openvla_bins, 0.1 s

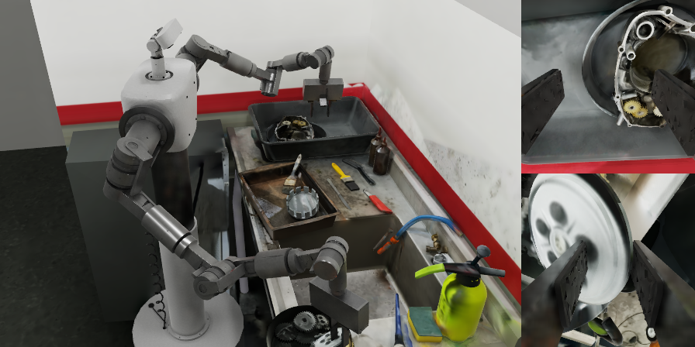R 218 456 1445, 10 87 49, 68 30 -67, 30. L 261 -266 2319, -2 68 73, -100 3 -5, 66. Camera 1305, 0 -83 -56

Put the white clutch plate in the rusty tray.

127 125 127 128 128 128 0 128 128 128 128 128 128 180
